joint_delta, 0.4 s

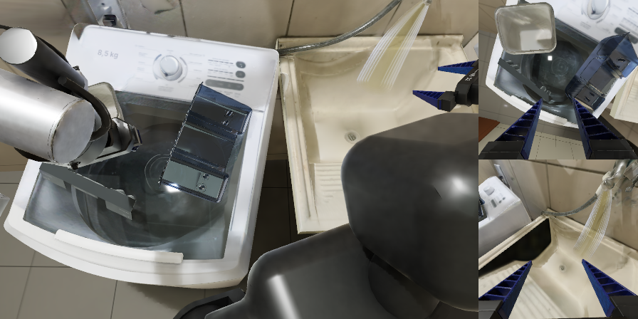R joints 38 -66 -58 -122 -107 57 -115, 344 -418 409, 76 31 -57, 38 -92 0, 103. L joints 45 117 79 -112 112 83 52, 362 301 470, 33 -7 -94, -3 -100 6, 61. Camera 65 175 988, 37 -15 -92, -34 -94 2

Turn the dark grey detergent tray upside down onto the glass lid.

L470706523381393443482501
